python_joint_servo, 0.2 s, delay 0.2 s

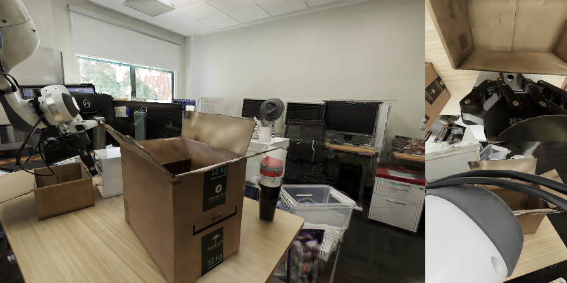R joints 17 18 12 -128 -41 149 79, 507 253 94, 25 -18 -95, 27 96 -11, 35. Camera 129 -593 406, 81 56 -21, 57 -82 4
arm.servo_j([0.301, 0.314, 0.216, -2.234, -0.712, 2.592, 1.382])
arm.gripper.move(0.035)

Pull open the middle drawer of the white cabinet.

arm.servo_j([0.312, 0.338, 0.204, -2.223, -0.738, 2.603, 1.413])
arm.gripper.move(0.034)
